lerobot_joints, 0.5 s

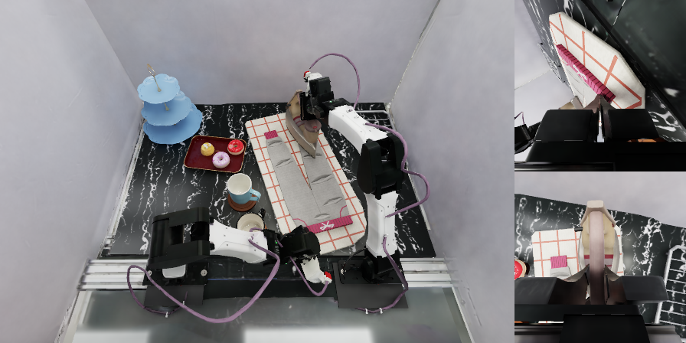R joints 18 127 108 -21 5 5, 571 -142 128, 76 15 -63, 19 -98 0, 26. L joints -84 104 52 4 -16 73, 120 -111 43, 35 -61 -71, -35 62 -70, 0. Camera -124 33 850, 51 2 -86, 0 -100 -3
{"right_j1.pos": 17.9, "right_j2.pos": 127.4, "right_j3.pos": 108.4, "right_j4.pos": -21.4, "right_j5.pos": 4.6, "right_j6.pos": 4.5, "right_grip.pos": 28, "left_j1.pos": -83.6, "left_j2.pos": 103.7, "left_j3.pos": 51.7, "left_j4.pos": 3.9, "left_j5.pos": -16.0, "left_j6.pos": 73.5, "left_grip.pos": 0}

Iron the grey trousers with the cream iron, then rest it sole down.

{"right_j1.pos": 18.8, "right_j2.pos": 113.6, "right_j3.pos": 83.6, "right_j4.pos": -9.8, "right_j5.pos": 5.6, "right_j6.pos": 4.9, "right_grip.pos": 0, "left_j1.pos": -83.5, "left_j2.pos": 103.9, "left_j3.pos": 51.9, "left_j4.pos": 2.9, "left_j5.pos": -15.1, "left_j6.pos": 73.2, "left_grip.pos": 0}
